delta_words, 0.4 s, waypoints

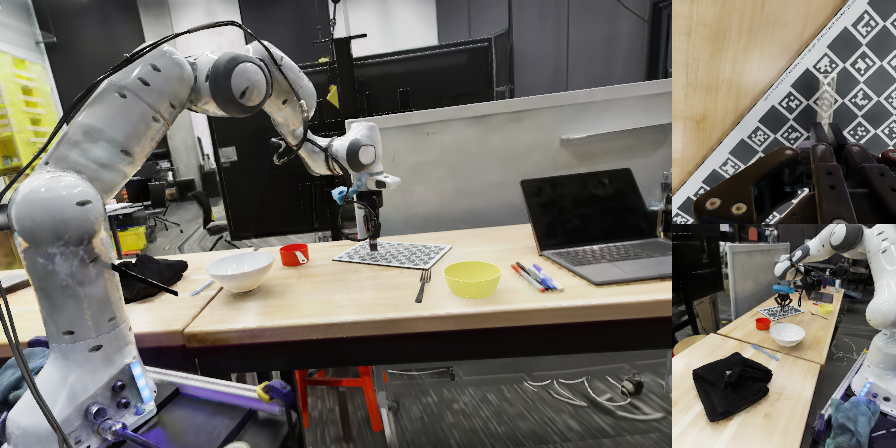R 69 331 1084, -3 100 -1, -12 1 99, 7. Camera 367, -3 23 97, 99 12 0

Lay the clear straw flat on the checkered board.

R left 2 down 12 away 14 tipright 2 close 7
